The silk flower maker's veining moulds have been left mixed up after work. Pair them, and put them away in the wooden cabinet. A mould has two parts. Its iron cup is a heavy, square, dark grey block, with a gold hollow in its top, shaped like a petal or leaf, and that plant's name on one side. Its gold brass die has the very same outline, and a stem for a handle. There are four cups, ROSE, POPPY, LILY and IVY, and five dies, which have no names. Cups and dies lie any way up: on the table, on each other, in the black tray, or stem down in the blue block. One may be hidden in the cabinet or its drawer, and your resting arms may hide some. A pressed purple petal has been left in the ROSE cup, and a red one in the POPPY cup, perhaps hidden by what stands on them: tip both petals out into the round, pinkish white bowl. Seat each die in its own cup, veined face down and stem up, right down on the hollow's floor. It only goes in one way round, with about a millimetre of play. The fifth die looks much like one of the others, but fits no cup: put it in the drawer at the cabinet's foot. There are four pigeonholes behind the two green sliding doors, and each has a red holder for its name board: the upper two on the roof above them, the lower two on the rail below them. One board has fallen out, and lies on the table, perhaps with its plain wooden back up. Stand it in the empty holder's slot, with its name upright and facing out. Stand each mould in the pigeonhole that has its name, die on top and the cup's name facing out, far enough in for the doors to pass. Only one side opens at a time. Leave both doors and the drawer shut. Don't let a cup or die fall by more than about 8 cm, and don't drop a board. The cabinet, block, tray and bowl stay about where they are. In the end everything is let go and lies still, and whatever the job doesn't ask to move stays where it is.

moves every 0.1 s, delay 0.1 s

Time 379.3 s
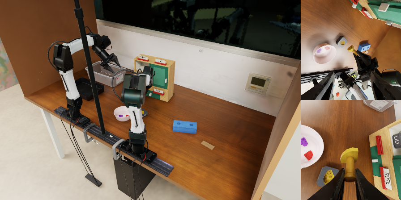C535 R478686537470574560547456577018 L444658563564574478576436507056

R503511500487495484490 L473516515529508511500
R503511499487494484490 L473515514529508512500
R503511498486493485490 L472515515528508513500
R503510498486492485490 L472516515527508514500
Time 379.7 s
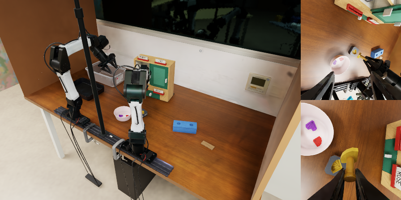C535 R478693534483591538535469589018 L438661566557582496580443481056

R503510499487491485490 L472516515527508515500
R503510498487491485490 L471515515527508516500
R504509497486490485490 L470514516527507517500
R505509496486490486490 L471514515527507517500
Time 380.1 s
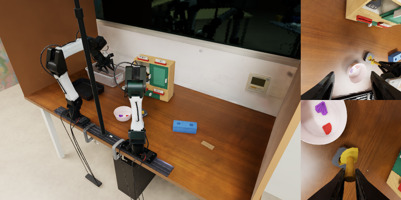C535 R479697531493598521524481595018 L433664570549586510583457464056

R506508496486489486490 L472514514525507518500
R506507494486488487490 L472513513524507519500
R507508497487489489490 L474511513522506518500
R508509499489491491490 L476509512519505517500
